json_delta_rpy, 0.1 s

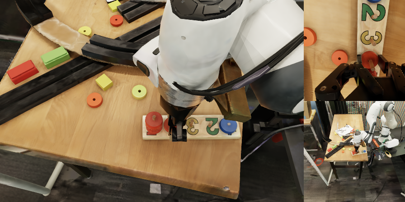R 473 179 27, 1 0 -100, -2 100 0, 35. Camera 519 388 544, 0 -46 -89, -100 -1 0

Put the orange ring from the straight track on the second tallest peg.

{"arm": {"position": {"x": -2.1, "y": 0.8, "z": 1.0}, "grip": 0.24}}
